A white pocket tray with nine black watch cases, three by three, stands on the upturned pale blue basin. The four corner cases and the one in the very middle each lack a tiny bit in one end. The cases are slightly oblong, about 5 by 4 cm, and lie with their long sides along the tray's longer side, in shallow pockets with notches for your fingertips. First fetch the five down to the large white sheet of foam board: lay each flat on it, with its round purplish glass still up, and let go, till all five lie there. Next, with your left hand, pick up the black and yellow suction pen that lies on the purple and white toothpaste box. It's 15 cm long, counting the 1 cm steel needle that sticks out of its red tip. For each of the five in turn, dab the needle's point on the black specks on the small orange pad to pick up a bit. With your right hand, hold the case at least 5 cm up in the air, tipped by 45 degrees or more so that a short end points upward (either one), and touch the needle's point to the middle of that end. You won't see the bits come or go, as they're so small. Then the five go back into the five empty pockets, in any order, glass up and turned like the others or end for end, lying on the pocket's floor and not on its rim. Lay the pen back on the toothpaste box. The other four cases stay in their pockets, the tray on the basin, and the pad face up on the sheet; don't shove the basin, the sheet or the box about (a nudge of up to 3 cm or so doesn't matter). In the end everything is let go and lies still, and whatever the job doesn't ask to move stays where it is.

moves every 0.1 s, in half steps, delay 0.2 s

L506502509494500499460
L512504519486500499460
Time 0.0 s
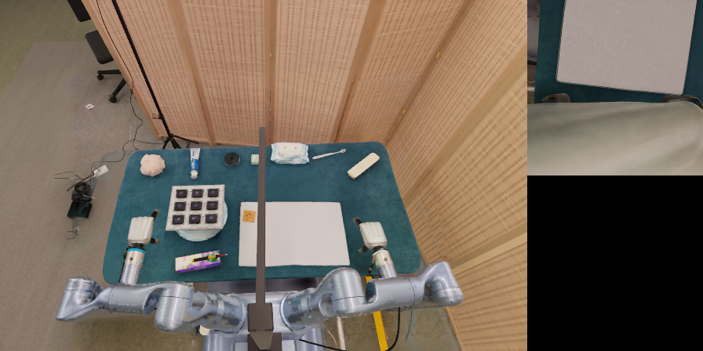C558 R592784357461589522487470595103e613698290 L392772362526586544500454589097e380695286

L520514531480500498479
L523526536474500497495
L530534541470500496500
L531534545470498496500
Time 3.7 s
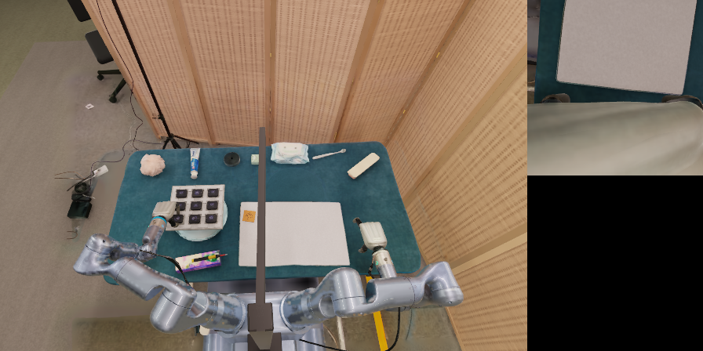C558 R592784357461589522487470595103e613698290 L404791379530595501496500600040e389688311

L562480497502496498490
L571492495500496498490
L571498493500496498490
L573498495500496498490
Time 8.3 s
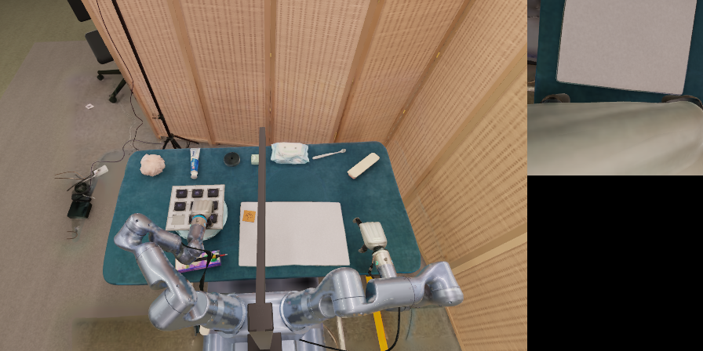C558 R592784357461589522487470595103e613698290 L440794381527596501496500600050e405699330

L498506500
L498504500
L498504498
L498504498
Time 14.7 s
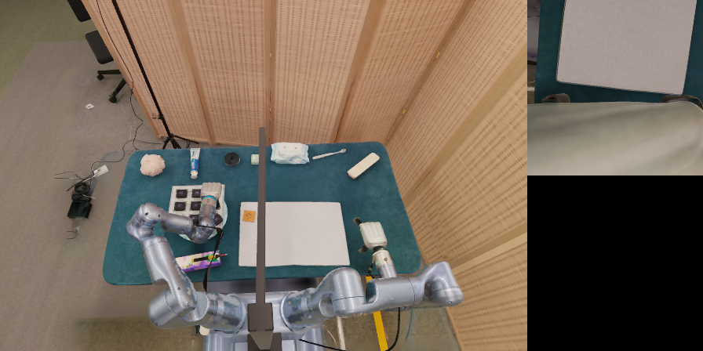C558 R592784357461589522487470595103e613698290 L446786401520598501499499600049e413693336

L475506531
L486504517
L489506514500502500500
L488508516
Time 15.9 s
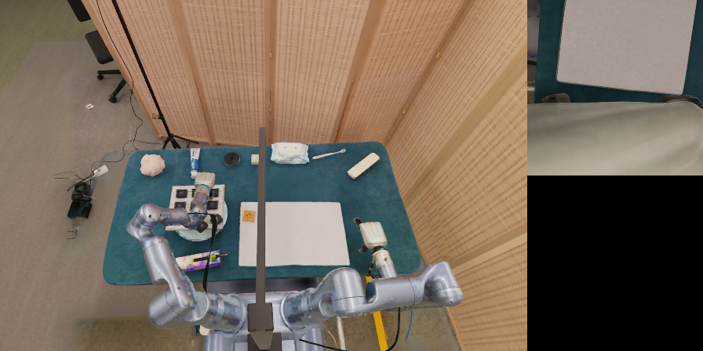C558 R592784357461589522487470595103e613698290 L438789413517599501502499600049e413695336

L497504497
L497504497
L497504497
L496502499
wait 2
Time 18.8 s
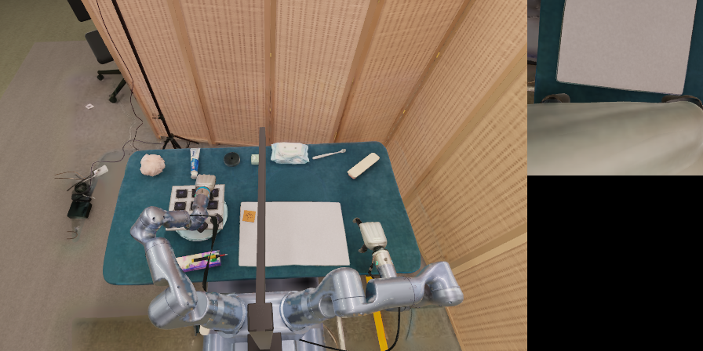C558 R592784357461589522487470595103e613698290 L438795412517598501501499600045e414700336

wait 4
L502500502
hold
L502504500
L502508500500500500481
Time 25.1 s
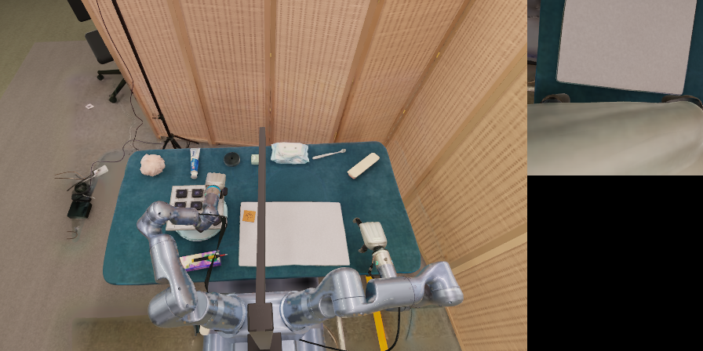C558 R592784357461589522487470595103e613698290 L453790411517599501505498600040e421697339

L567518482498506500490
L563522481500506500490
L562526478
L558528478500504500490
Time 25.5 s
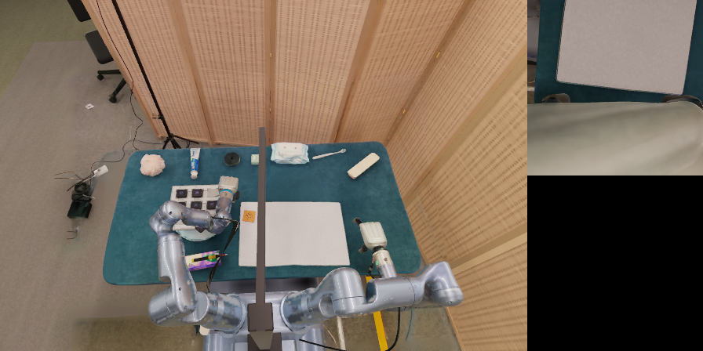C558 R592784357461589522487470595103e613698290 L467793407517599500510499600040e429701341

L558528478500506500490
L558530476
L558530476500504500490
L558530476500506500490
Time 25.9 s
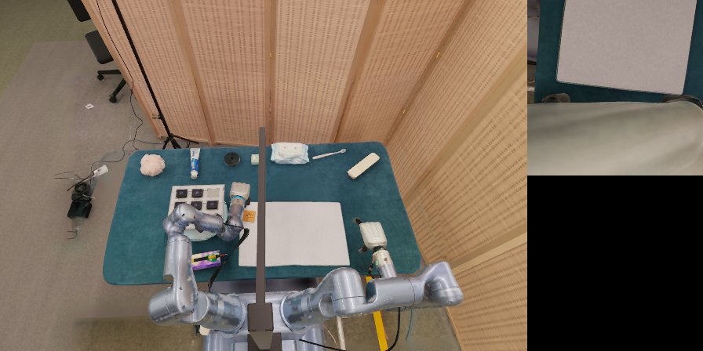C558 R592784357461589522487470595103e613698290 L478799402517599499513498599040e437707342

L558528478500506500490
L560528476
L558528476500504498490
L534518485
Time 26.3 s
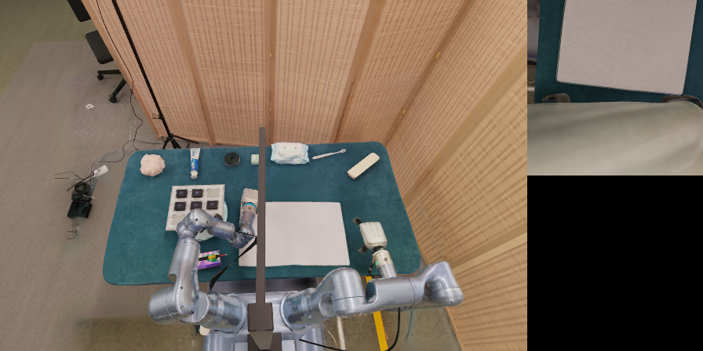C558 R592784357461589522487470595103e613698290 L491805397517599499517499599040e445713340

L527518489500502500490
L528522492502502500490
L534526485
L521516490
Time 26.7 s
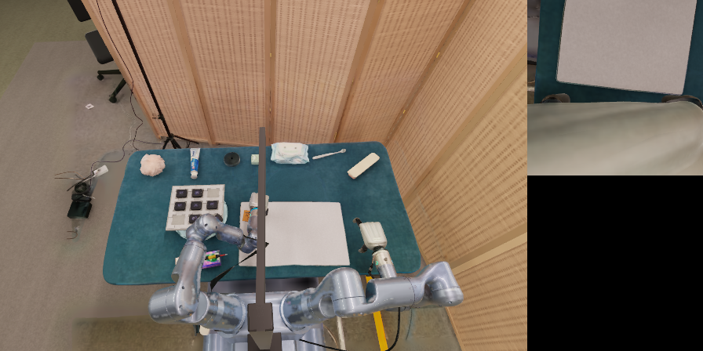C558 R592784357461589522487470595103e613698290 L498809394517599499519498598040e451718338

L513514497
L511518498
L511518494498502500490
L509516496
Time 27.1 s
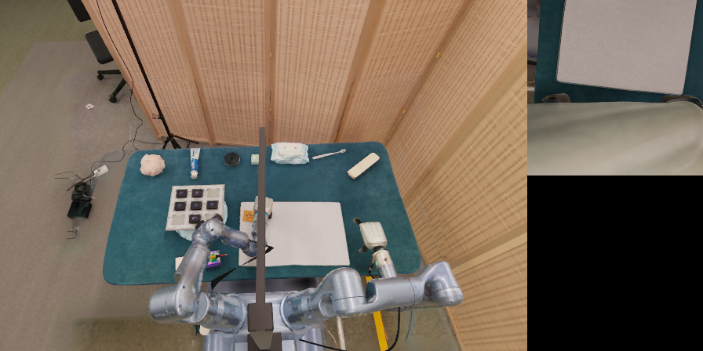C558 R592784357461589522487470595103e613698290 L501813393516599499519498598040e455721336

L506514499
L504514499e518502494
L502516498e517502496
L500514500
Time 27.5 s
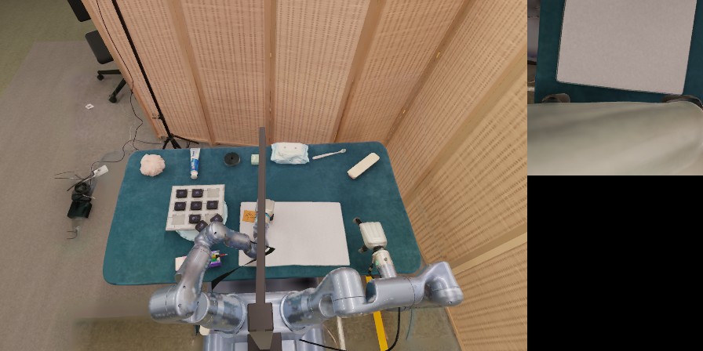C558 R592784357461589522487470595103e613698290 L502816392517599498520499598040e457723335

L500508498
hold
hold
hold
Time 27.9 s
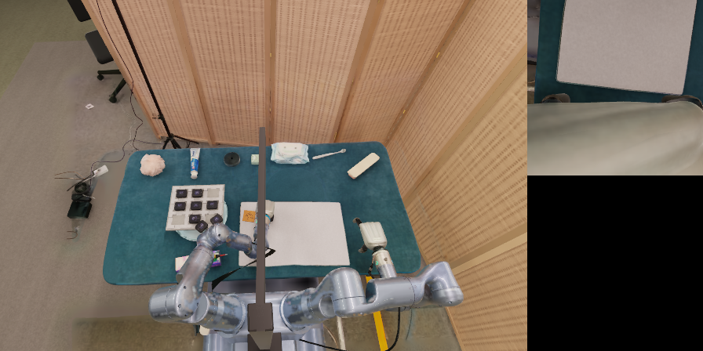C558 R592784357461589522487470595103e613698290 L502817392516599498520499598040e459724334

L500502500500500498523
L500502500500500498523
L498502500500500500510
hold
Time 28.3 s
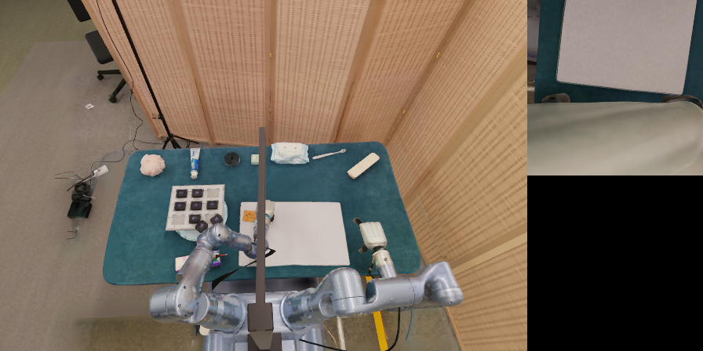C558 R592784357461589522487470595103e613698290 L503817393517599499520498598049e459723334

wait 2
L497488497500500500511
L497472497500500500511
L486454499502504500507
L477444501502506500500
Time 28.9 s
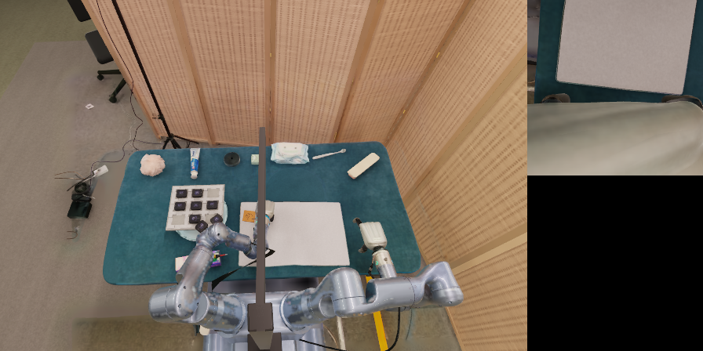C558 R592784357461589522487470595103e613698290 L502816391517599497520499598056e457721336

L460446498502508500500
L450450494502512500500
L443454490502512500500
L443454490504512501500
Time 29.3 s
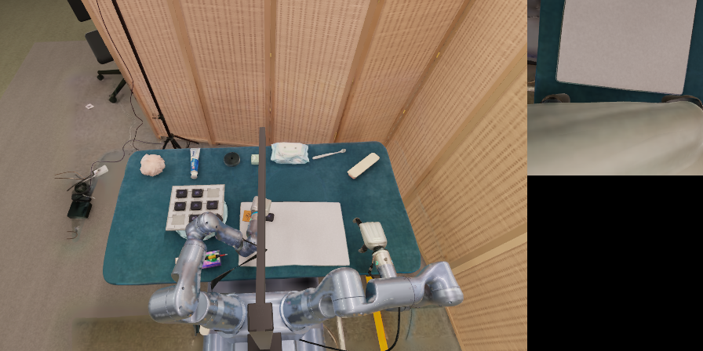C558 R592784357461589522487470595103e613698290 L495806389517599496527499596057e448712340

L443456490504512501500
L443456490502514500500
L443456490502514500500
L443456488502514500500
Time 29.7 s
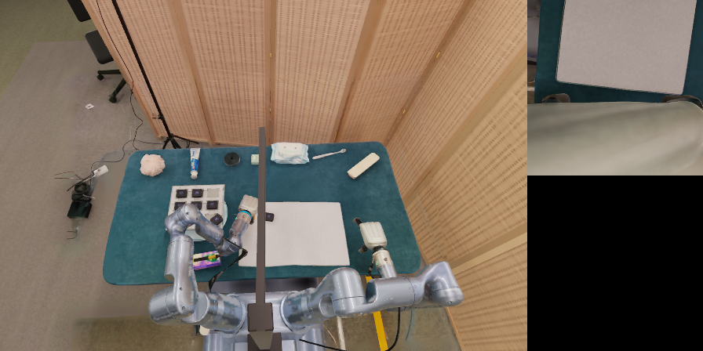C558 R592784357461589522487470595103e613698290 L483798386516599495535499594057e434703342

L444460486502514500500
L441462488502514502500
L438470485502514502500
L436474484502514500500
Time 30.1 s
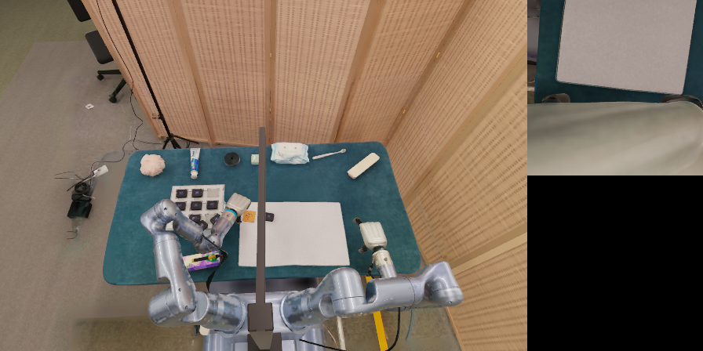C558 R592784357461589522487470595103e613698290 L471790383515599494544499590057e420693339

L434484482500514500500
L432490483502514502500
L430494481502514502500
L430496483502512502500
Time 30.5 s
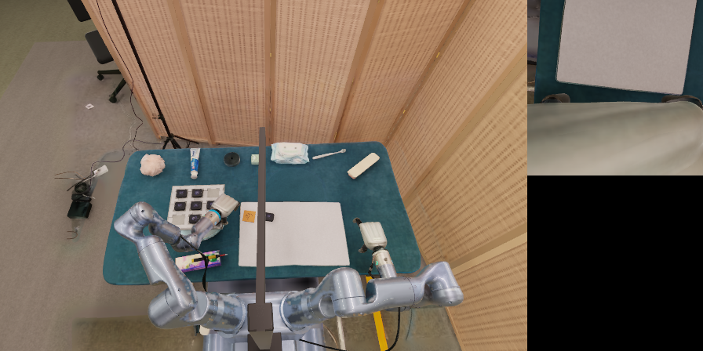C558 R592784357461589522487470595103e613698290 L458787379514599493553499585057e407687332

L430498485503514503500
L432498485503514503500
L455498492501510504500
L462496494502508502500
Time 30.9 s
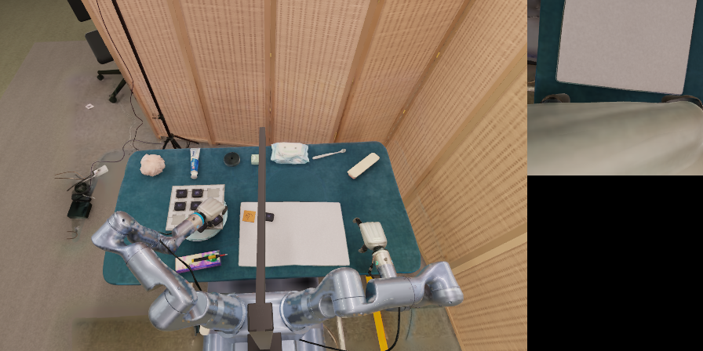C558 R592784357461589522487470595103e613698290 L445787375514599492560498580057e398684324

L463496492502510500500
L455498492503508505500
L472496496503506503500
L480500498502506500500
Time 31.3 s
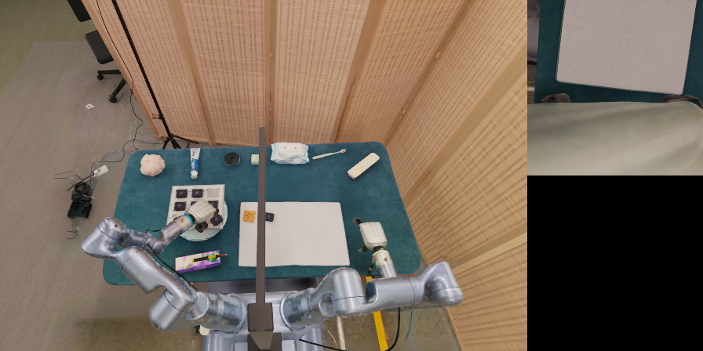C558 R592784357461589522487470595103e613698290 L437787373512599491564499577057e395683319

L482504498502506500500
L482506498
L488504498
L488502498502504500500
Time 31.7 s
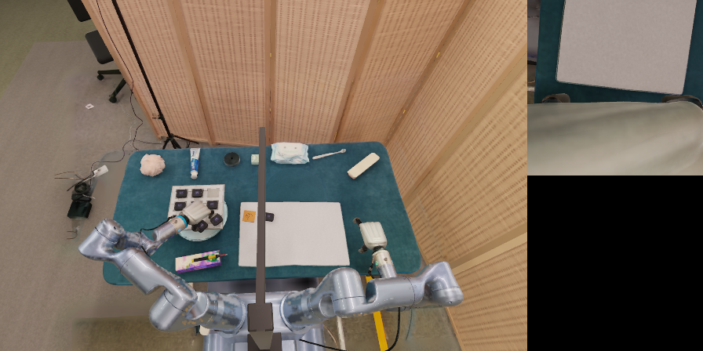C558 R592784357461589522487470595103e613698290 L433788372512599491566499575057e394683318

L490502498
L488504499502504500500
L492502498
hold
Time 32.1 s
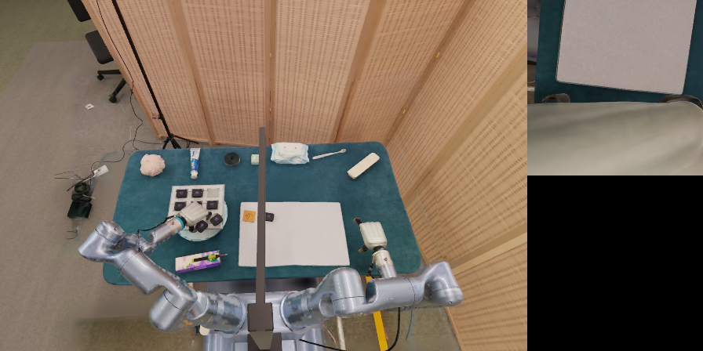C558 R592784357461589522487470595103e613698290 L430789371512599491567499574057e393684318

hold
hold
hold
hold
hold
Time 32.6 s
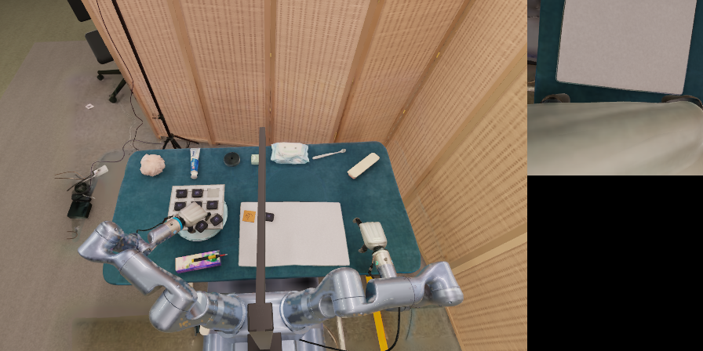C558 R592784357461589522487470595103e613698290 L430789371511599492568498574057e393685318

hold
L500506502
L500510502
L502514500
L500516500
L500516500
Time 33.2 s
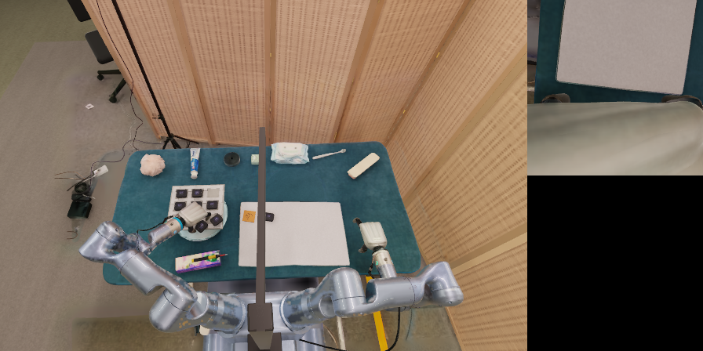C558 R592784357461589522487470595103e613698290 L430791372511599492568498573057e393686318

L500514500
L500512498
L498508498
L498504500
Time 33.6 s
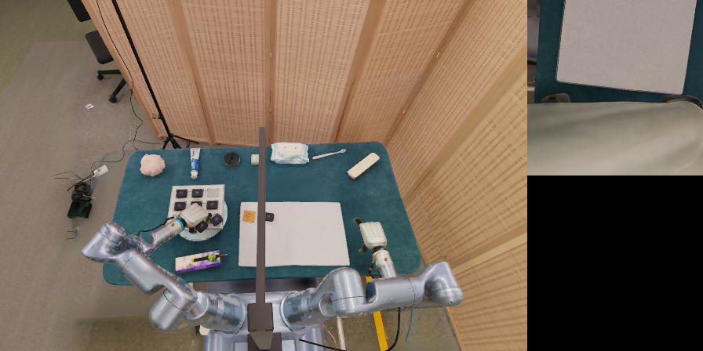C558 R592784357461589522487470595103e613698290 L430793372512599492568498573057e393688319

hold
hold
hold
hold
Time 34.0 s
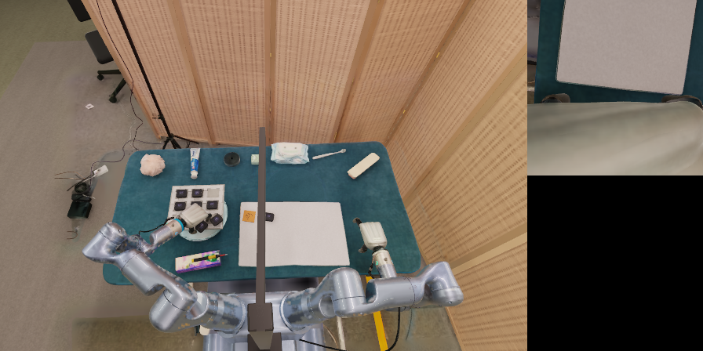C558 R592784357461589522487470595103e613698290 L430794372511599492568498574057e393689319

L501502496500502500490
L501502496500502500490
L500502498500500500477
L500502498500500500479
L500500498500500500488
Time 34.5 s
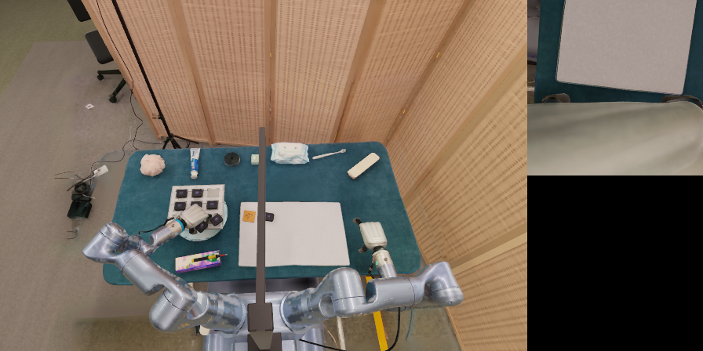C558 R592784357461589522487470595103e613698290 L430794371511599492568498573048e393689319

L500500500500500502488
L500500500500500502488
L500498500
L500494500
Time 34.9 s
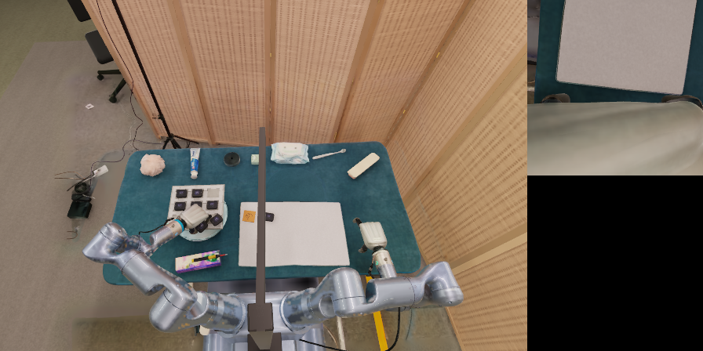C558 R592784357461589522487470595103e613698290 L430794371511599492568498573048e393689319

L500496500
hold
hold
hold
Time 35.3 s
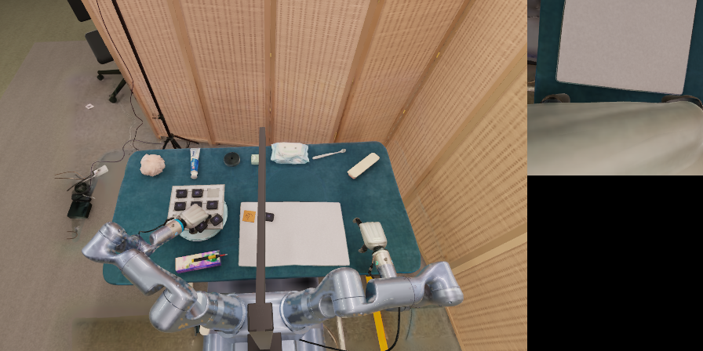C558 R592784357461589522487470595103e613698290 L430794371511599492568499573048e393688318

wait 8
L502492500
L502486498
L506480499
L511478498
L524478501500502498490
L536480502
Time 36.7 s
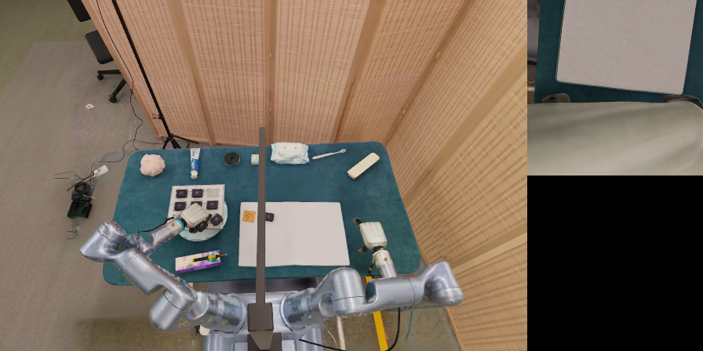C558 R592784357461589522487470595103e613698290 L431790371511599492568499573048e394685319

L551488503500504500490
L559494502498504500490
L567498502498506498490
L573500501498506498490
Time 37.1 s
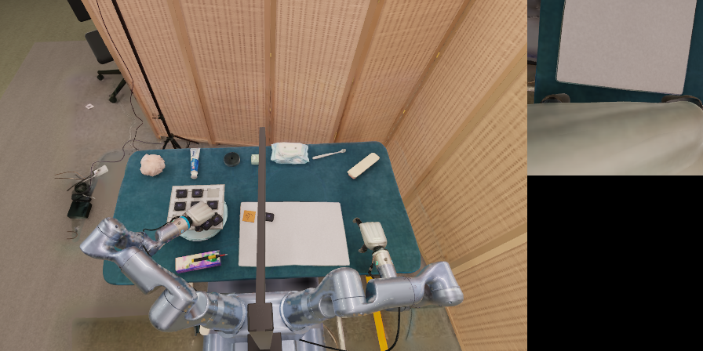C558 R592784357461589522487470595103e613698290 L440787371510599492570499571048e396683320

L576502500498506498490
L576502500498506498490
L574506499
L576508500498504498490
